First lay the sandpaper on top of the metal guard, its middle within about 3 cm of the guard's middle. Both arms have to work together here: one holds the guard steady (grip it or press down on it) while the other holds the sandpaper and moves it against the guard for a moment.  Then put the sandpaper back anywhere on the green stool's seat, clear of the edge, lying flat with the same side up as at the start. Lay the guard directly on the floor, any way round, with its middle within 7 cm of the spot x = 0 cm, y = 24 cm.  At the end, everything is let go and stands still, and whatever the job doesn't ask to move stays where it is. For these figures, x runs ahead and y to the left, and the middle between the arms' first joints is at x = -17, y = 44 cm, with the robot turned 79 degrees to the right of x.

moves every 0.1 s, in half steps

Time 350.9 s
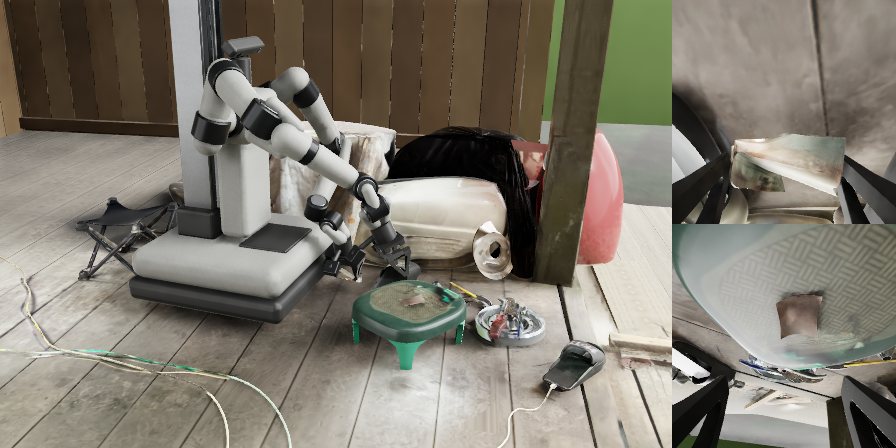C521 R543680632541591508471505596071e459581624 L512721712512596524410500543066e503631767

L500506506
L506502504
L505500502
L505500502
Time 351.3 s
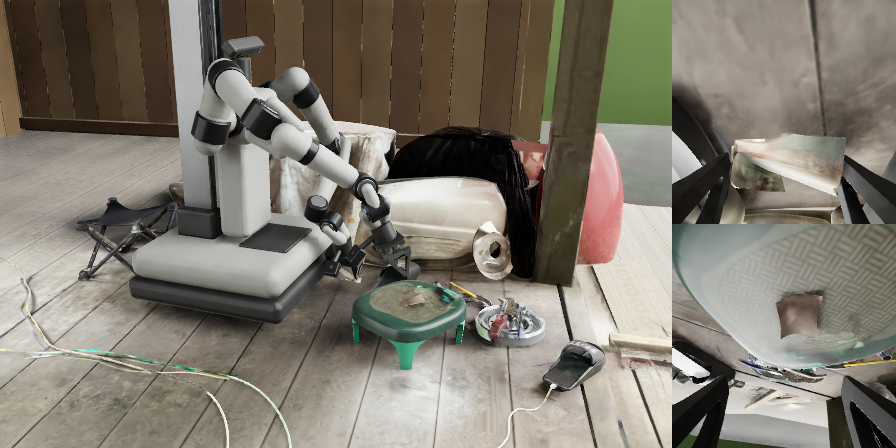C521 R543680632541591508471505596071e459581624 L512721712511596525410500543066e502632767

L503502503
hold
hold
hold
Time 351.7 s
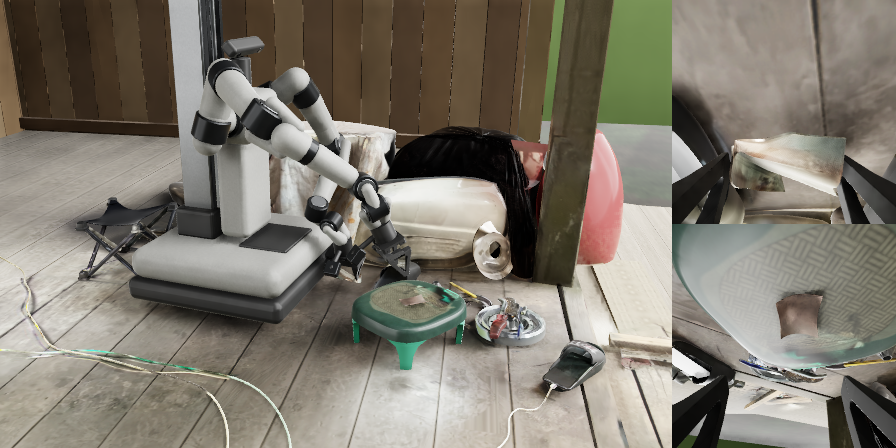C521 R543680632541591508471505596071e459581624 L512721712511596524409500542066e502632767

hold
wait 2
L500504500500500500507
L500510500
L500512500
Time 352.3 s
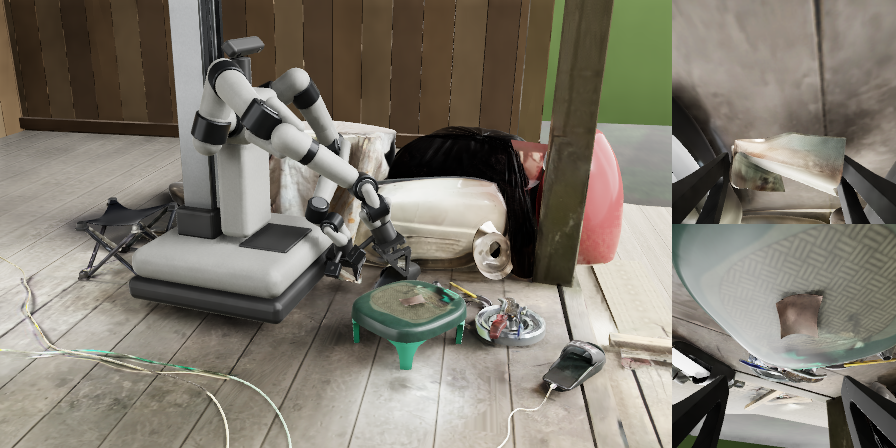C521 R543680632541591508471505596071e459581624 L512722713511596525409499541066e502633767

L499512498
L502512495
L502512495
L500510496
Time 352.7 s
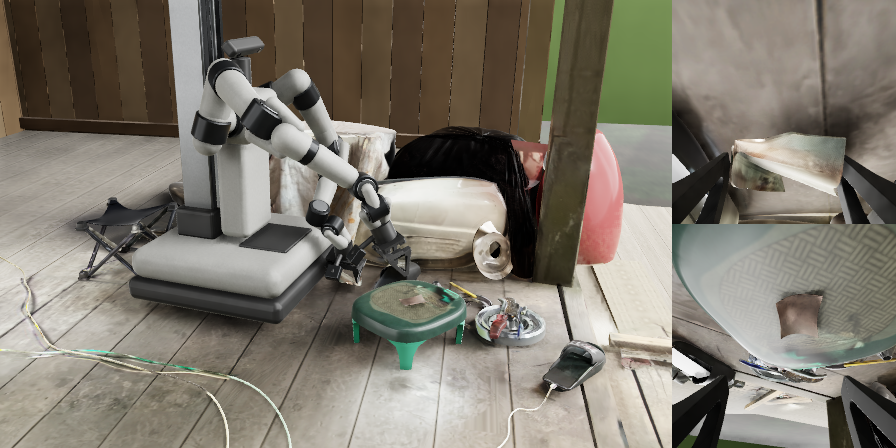C521 R543680632541591508471505596071e459581624 L512725714510596526409499540066e501634767

L499510492
L501510491
L501512491
L501512491
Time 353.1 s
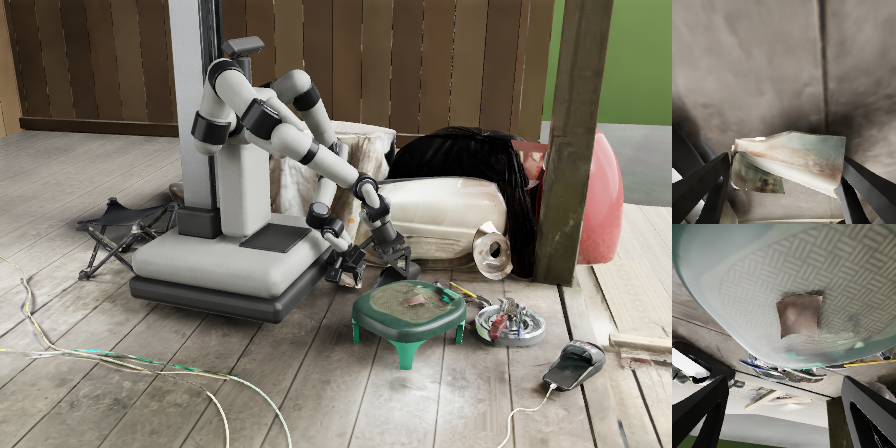C521 R543680632541591508471505596071e459581624 L513727713510596526409499540066e500636767

L502512493e486514503
L500512496e487514505
L493514498
L493516498
